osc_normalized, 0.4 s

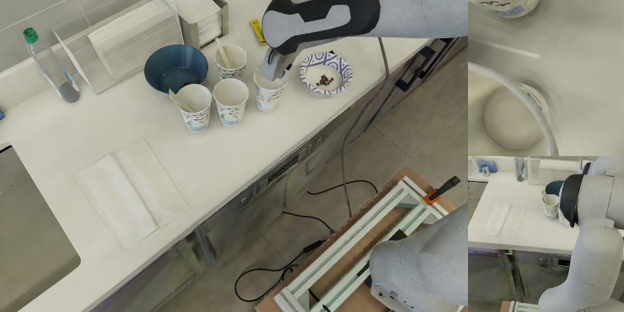R 534 -81 116, -5 11 -99, 25 -96 -12, 26. Camera 173 396 780, 34 -29 -89, -64 -77 1

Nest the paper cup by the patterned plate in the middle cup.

[0.000, 0.001, -0.040, 0.000, 0.000, 0.000, 0.30]
